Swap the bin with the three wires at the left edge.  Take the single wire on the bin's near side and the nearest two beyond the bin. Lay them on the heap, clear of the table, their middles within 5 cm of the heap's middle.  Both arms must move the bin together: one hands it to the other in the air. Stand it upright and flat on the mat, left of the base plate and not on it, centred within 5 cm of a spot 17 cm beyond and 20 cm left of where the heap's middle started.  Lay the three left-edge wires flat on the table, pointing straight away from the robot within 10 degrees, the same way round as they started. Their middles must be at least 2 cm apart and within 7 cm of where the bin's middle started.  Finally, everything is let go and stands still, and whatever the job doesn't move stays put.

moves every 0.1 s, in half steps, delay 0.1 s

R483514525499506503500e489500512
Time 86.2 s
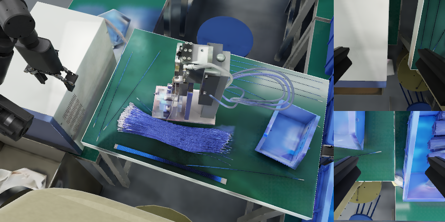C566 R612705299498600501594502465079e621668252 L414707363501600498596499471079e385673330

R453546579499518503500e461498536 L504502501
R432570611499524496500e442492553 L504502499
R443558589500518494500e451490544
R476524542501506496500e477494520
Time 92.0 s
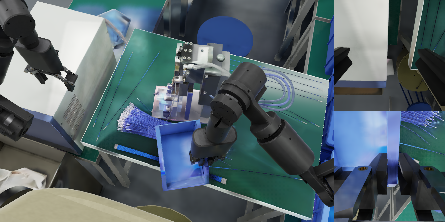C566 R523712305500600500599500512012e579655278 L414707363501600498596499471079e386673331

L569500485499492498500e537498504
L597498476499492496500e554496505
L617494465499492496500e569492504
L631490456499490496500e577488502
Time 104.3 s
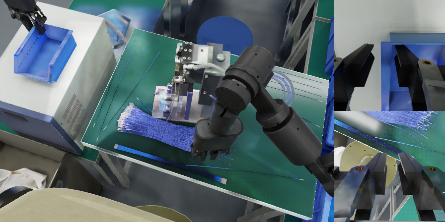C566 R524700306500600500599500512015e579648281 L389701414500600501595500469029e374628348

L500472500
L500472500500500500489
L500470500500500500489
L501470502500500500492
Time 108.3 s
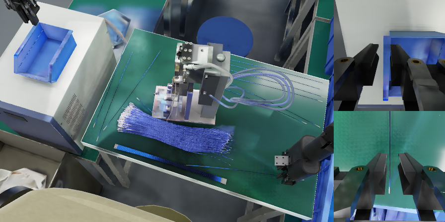C566 R584732302501600502516498599015e633651252 L389691415500600501595500469016e376623349

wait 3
R500504500
R502506499
R501506497
R499506498
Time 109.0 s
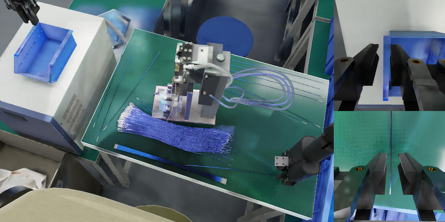C566 R584733302500600501516499599015e633652251 L389691415500600501595500469016e376623349

R500506500
R500506500
R499504498
R501504497
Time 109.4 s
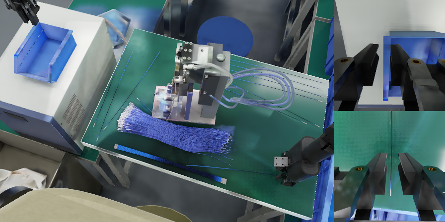C566 R584734302500600502516499599015e633652251 L389691415500600501595500469016e376623349

R500504500
R500504500
R500506500
R500506500
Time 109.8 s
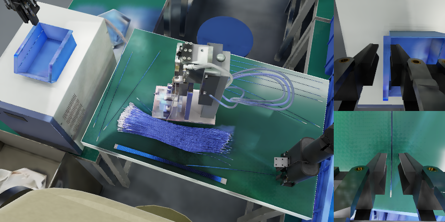C566 R584735302500600502517498599015e633653251 L389691415500600501595500469016e376623349

R500504500
R500504500
R500504500
hold
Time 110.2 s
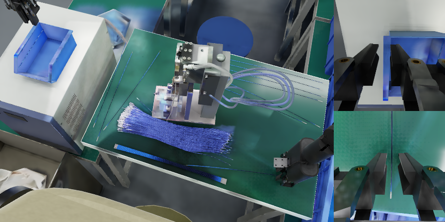C566 R584736302500600502517498599015e633653250 L389691415500600501595500469016e376623349

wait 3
R502502499
R500504500
R500506500
R500506500
hold
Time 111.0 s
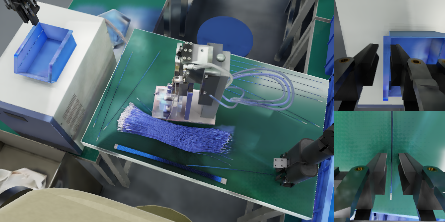C566 R584737302500600502517498599015e633653250 L389691415500600501595500469016e376623349

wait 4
R500502500
R500504500
hold
hold
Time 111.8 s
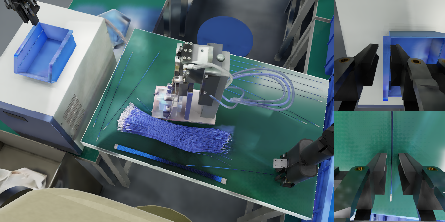C566 R584737301500600502517498599015e633654250 L389691415500600501595500469016e376623349

hold
hold
hold
R500502500
R500504500
hold
hold
hold
hold
hold
R500504500
R500506500
R500504500
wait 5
R500500500
hold
R500500500502500499483
R500500500500500500483
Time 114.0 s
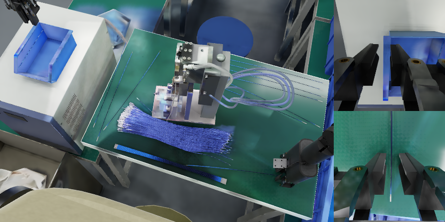C566 R585738301500600502516498599013e633654250 L389691415500600501595500469016e376623349

R500502500500500500490
R500500500500500500500
R500500500500500500500
R503502508
